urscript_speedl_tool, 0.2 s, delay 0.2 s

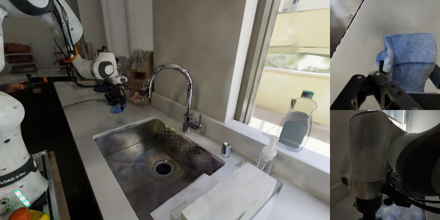R -308 396 911, 4 100 7, -95 2 32, 65. Camera 475, 0 41 91, 100 0 0

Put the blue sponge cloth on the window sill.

speedl(in_tool([-0.001, 0.003, 0.002, 0.00, 0.00, 0.00]), a=5)
rq_move(67)
